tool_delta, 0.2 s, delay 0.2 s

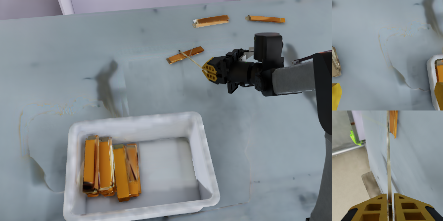R 121 617 606, -78 39 50, 20 90 -38, 3. L -357 398 381, 0 88 47, 100 0 0, 93. Camera 703, 1 80 60, 100 -1 0

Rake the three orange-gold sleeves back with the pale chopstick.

R444562425484496514497 L500500500
